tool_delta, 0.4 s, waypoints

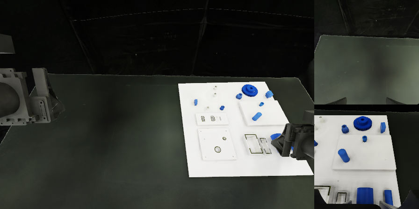R 403 508 182, -3 67 74, 100 1 3, 51. L -265 305 194, 0 67 75, 100 -1 1, 73. Camera 539, -1 83 56, 100 2 0

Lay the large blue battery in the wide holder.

R502499500500500500501 L500500500
